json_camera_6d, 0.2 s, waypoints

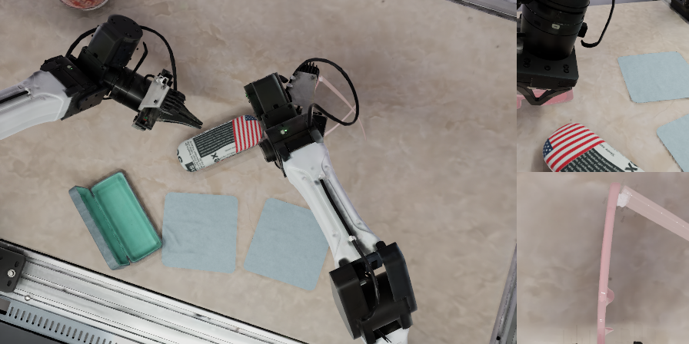R 79 -92 1107, 22 -23 95, 96 24 -17, 29. L -108 -82 1024, 85 45 27, -43 89 -12, 0. Camera 1125, 0 -14 -99
{"right": {"position": [0.079, -0.092, 1.107], "rotation": [0.186, -0.944, -0.271, 0.957, 0.237, -0.167], "gripper": 0.029}, "left": {"position": [-0.108, -0.082, 1.024], "rotation": [0.294, 0.013, -0.956, -0.433, 0.893, -0.120], "gripper": 0.000}}

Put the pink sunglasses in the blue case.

{"right": {"position": [0.077, -0.092, 1.104], "rotation": [0.190, -0.943, -0.273, 0.960, 0.237, -0.152], "gripper": 0.031}, "left": {"position": [-0.108, -0.082, 1.024], "rotation": [0.294, 0.013, -0.956, -0.433, 0.893, -0.121], "gripper": 0.000}}
